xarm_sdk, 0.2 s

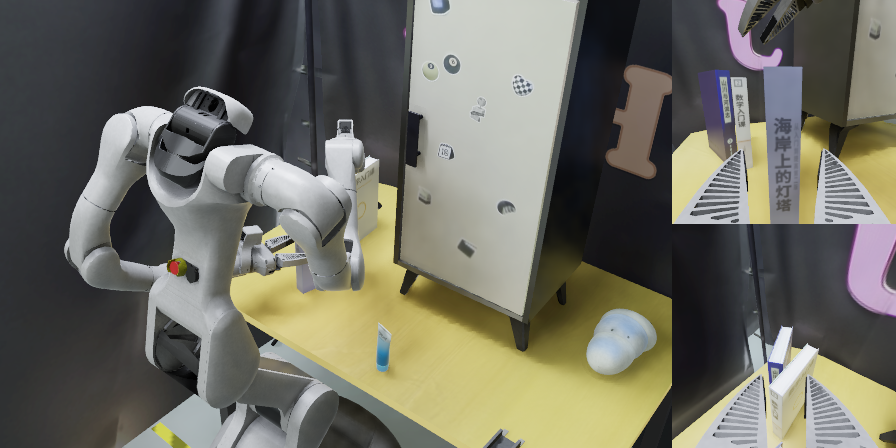R 600 176 340, 67 52 -53, 62 -78 1, 52. L 428 176 144, 94 -32 -14, -32 -95 0, 95. Camera -846 -997 1404, 63 53 -56, 64 -77 0
right.set_servo_cartesian([600.1, 175.7, 339.8, 179.3, -57.9, 39.1])
right.set_gripper_position(371)
left.set_servo_cartesian([427.7, 176.1, 144.3, -178.6, -81.9, -20.3])
left.set_gripper_position(671)

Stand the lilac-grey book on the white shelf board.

right.set_servo_cartesian([561.2, 139.5, 362.7, 178.7, -62.4, 37.6])
right.set_gripper_position(423)
left.set_servo_cartesian([442.1, 171.8, 148.9, -179.1, -82.3, -15.9])
left.set_gripper_position(689)
